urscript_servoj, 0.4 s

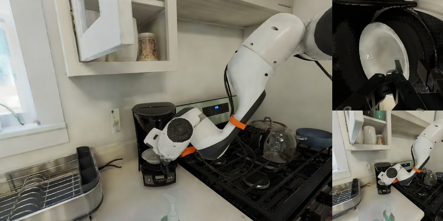R joints 38 37 -1 -101 -80 144 29, 639 381 85, 71 -19 -67, -65 17 -74, 30. Camera 60 682 465, 84 -49 -23, -51 -86 -4
servoj([0.6694, 0.6395, -0.0162, -1.7659, -1.3989, 2.5079, 0.5026])
rq_move(167)

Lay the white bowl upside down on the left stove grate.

servoj([0.6614, 0.6777, -0.0172, -1.7183, -1.3968, 2.5177, 0.4859])
rq_move(255)
